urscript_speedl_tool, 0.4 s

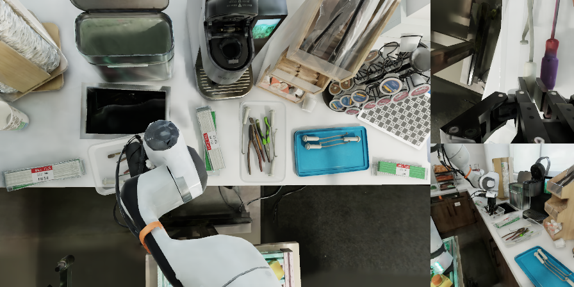R -7 849 -32, 5 97 -24, -23 24 94, 15. Camera 891, 16 98 6, 99 -16 0

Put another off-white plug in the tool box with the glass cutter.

speedl(in_tool([0.000, 0.000, -0.001, 0.00, 0.00, 0.00]), a=5)
rq_move(254)
